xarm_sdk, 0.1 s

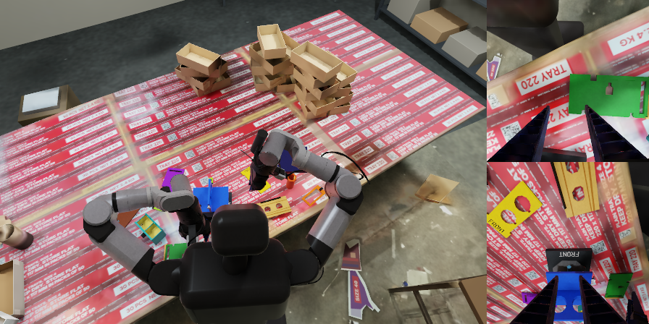R 352 -76 194, 1 21 -98, -100 4 0, 30. L 166 145 101, -40 -7 -92, -7 100 -5, 48. Camera -200 -37 1220, 55 -1 -83, -6 -100 -3
right.set_servo_cartesian([351.8, -76.3, 194.1, 179.8, 12.3, -92.3])
right.set_gripper_position(247)
left.set_servo_cartesian([165.5, 144.6, 100.5, -176.9, -23.6, -177.3])
left.set_gripper_position(398)

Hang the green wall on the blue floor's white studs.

right.set_servo_cartesian([351.9, -76.4, 194.1, 179.8, 12.3, -92.3])
right.set_gripper_position(249)
left.set_servo_cartesian([155.3, 149.8, 89.1, -177.9, -25.9, -177.7])
left.set_gripper_position(401)
